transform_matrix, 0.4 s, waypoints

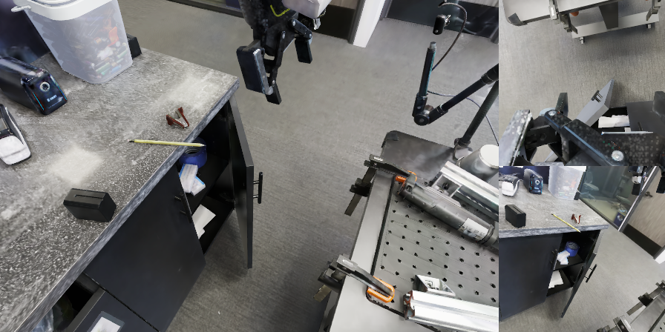R 530 18 258, -25 -19 -95, 10 97 -21, 83. Camera 400 382 535, 30 -54 -79, -87 -49 0
matrix: -0.964 0.098 -0.247 0.530 0.146 0.972 -0.185 0.018 0.222 -0.214 -0.951 0.258; gripper: 0.083

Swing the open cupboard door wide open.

matrix: -0.927 0.354 -0.122 0.636 0.368 0.922 -0.122 -0.054 0.069 -0.158 -0.985 0.101
